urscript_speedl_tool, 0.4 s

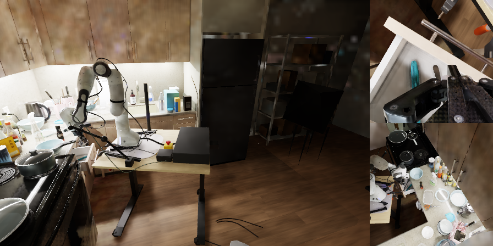R -829 772 1348, 26 95 16, 73 -8 -68, 0. Camera 792, 0 39 92, 100 0 0

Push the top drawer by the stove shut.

speedl(in_tool([0.151, -0.012, 0.086, -1.17, -0.34, 0.62]), a=5)
rq_move(255)
